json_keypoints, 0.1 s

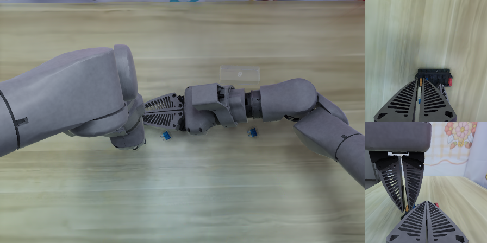R 262 -74 47, 17 95 -28, 98 -18 0, 0. L 215 -60 47, 0 0 -100, 100 -3 0, 9. Base. Camera 35 -121 786, 25 -7 -96, -19 -98 2
{"right": {"points": [241.5, -187.6, 79.8, 252.0, -72.3, 46.6, 271.7, -75.8, 46.7]}, "left": {"points": [215.2, -59.1, 167.4, 229.9, -60.1, 47.4, 200.7, -59.3, 47.4]}, "base": [0.0, 0.0, 0.000]}

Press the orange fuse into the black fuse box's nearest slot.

{"right": {"points": [241.3, -187.6, 79.6, 251.9, -72.3, 46.7, 271.5, -75.8, 46.7]}, "left": {"points": [215.0, -59.2, 167.4, 229.5, -60.1, 47.4, 201.2, -59.3, 47.4]}, "base": [-0.2, -0.2, -0.001]}
